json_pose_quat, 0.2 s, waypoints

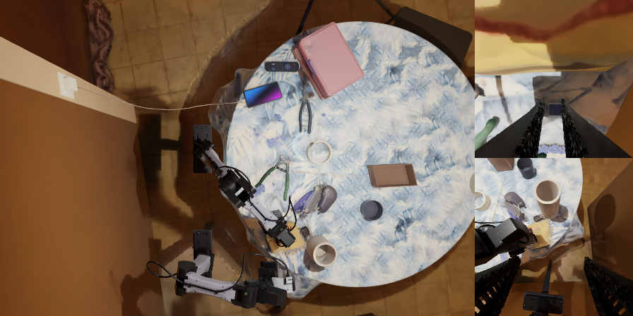R 291 -248 299, 49 5 -87, 9 -100 -1, 94. L 296 -76 13, 2 -1 -100, -86 -50 -1, 27. Camera 96 213 1992, 3 -1 -100, 100 0 3
{"right": {"position": [0.291, -0.248, 0.299], "rotation": [0.016, -0.966, -0.044, -0.255], "gripper": 0.094}, "left": {"position": [0.296, -0.076, 0.013], "rotation": [0.002, -0.867, 0.498, -0.009], "gripper": 0.027}}

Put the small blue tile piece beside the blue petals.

{"left": {"position": [0.288, -0.070, 0.009], "rotation": [0.004, -0.866, 0.500, 0.001], "gripper": 0.032}}
